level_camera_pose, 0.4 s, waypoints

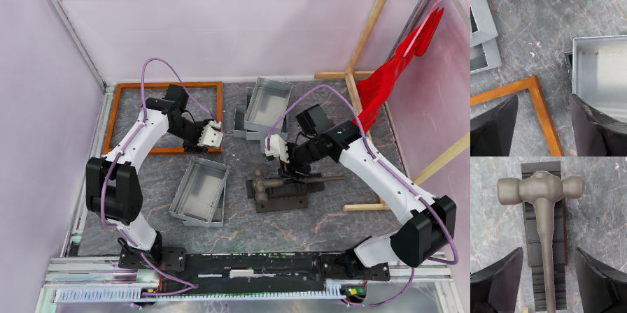R 127 800 383, -62 78 0, -4 -3 100, 55. L -92 831 495, 70 72 -2, -30 27 -91, 55. Camera 998, -1 88 48, 100 2 0
R532700346438578500496497600055 L477708374570572498470527409055

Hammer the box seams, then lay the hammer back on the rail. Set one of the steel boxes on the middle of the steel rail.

R529698345437578494491500600055 L476715369570571488469515406055
